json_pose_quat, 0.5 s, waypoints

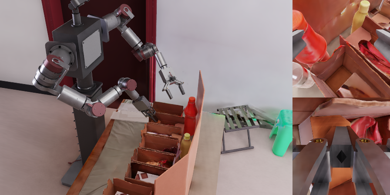R 432 3 159, 50 25 -83, 86 -6 50, 0. L 549 94 302, 60 -47 -65, -61 -79 1, 82. Camera 903 -1478 1393, -28 78 -56, 94 34 0
{"right": {"position": [0.432, 0.003, 0.159], "rotation": [0.095, 0.672, 0.680, 0.276], "gripper": 0.000}, "left": {"position": [0.549, 0.094, 0.302], "rotation": [0.140, 0.858, -0.293, 0.397], "gripper": 0.082}}

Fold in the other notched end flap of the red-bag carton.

{"right": {"position": [0.401, -0.001, 0.182], "rotation": [0.099, 0.673, 0.679, 0.275]}, "left": {"rotation": [0.139, 0.858, -0.294, 0.397]}}
